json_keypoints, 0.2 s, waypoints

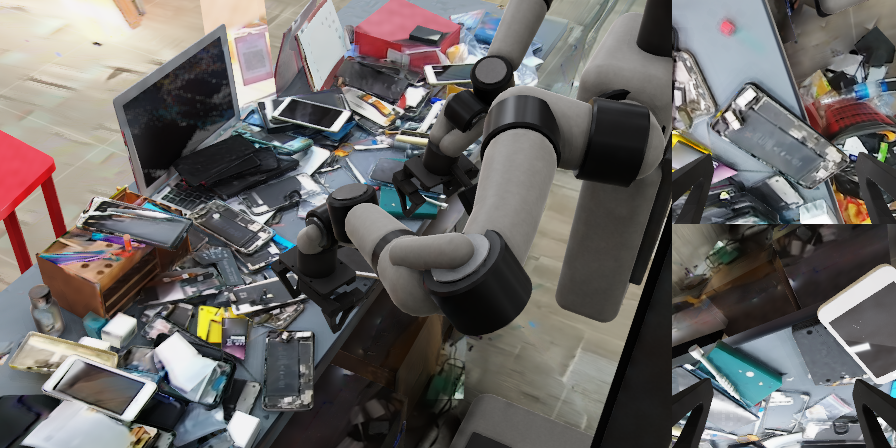R 288 -38 119, 19 -7 -98, 40 91 1, 89. L 333 259 102, 3 1 -100, -95 32 -2, 89. Camera -116 999 1002, 37 -66 -65, -87 -49 0
{"right": {"points": [265.3, -29.1, 236.1, 266.2, -87.8, 118.0, 310.4, 12.2, 119.3]}, "left": {"points": [330.4, 258.1, 222.1, 281.7, 276.8, 101.0, 385.2, 241.5, 103.3]}}

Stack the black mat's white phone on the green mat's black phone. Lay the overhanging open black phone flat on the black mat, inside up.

{"right": {"points": [261.8, -17.3, 228.0, 269.1, -80.3, 112.4, 302.9, 23.6, 109.6]}, "left": {"points": [332.4, 265.4, 214.4, 282.5, 278.5, 93.1, 389.1, 255.6, 95.8]}}
